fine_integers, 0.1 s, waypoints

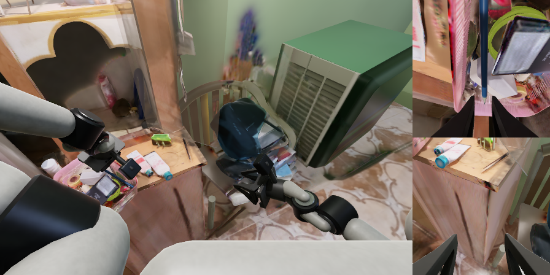R 400 -39 46, 49 77 -40, 84 -53 0, 49. L 428 369 91, 18 37 -91, -90 44 0, 17. Base. Camera 66 61 578, 69 1 -72, 0 -100 -1
39964,-3904,4586,-19774,-10927,-13043,4871,42807,36907,9128,-14647,23442,3134,1719,0,0,0

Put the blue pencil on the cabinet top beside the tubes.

39947,-3991,4472,-19774,-10914,-12998,4848,42779,36986,8677,-14549,23517,3117,1722,-2,2,8
